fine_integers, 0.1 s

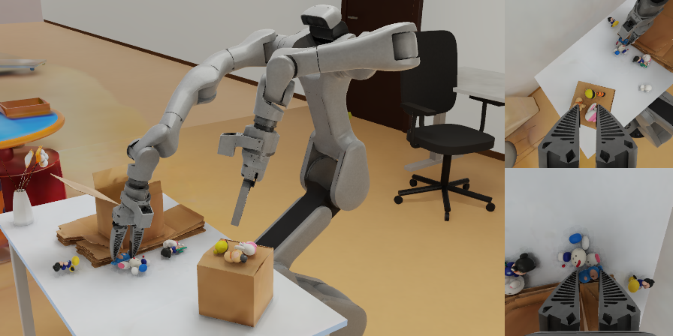R 500 -102 33, 20 -16 -97, 98 4 20, 49. L 327 280 264, 28 -6 -96, -61 -78 -13, 40. Base. Camera 1038 1453 897, -51 -79 -34, -84 54 0
50029,-10217,3279,20125,20679,380,4866,32670,27985,26368,-28999,10212,-4520,4041,0,0,0

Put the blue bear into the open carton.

49687,-9931,4609,20125,20679,380,4285,32671,27987,26368,-29012,10209,-4500,4163,-5,0,4
